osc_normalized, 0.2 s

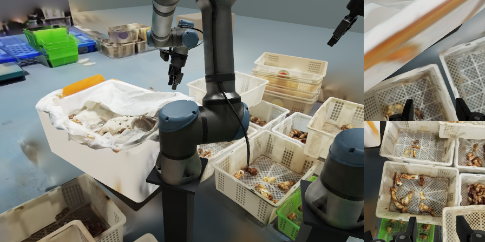R 499 -206 752, 13 33 -93, 93 -36 0, 50. L 534 457 468, -14 21 -97, 77 64 3, 54. Camera -580 16 979, 81 28 -52, 33 -94 0

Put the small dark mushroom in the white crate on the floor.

[0.000, 0.000, 0.000, 0.000, 0.000, 0.000, -0.13, -0.136, 0.200, 0.221, -0.036, 0.003, -0.113, -0.24]
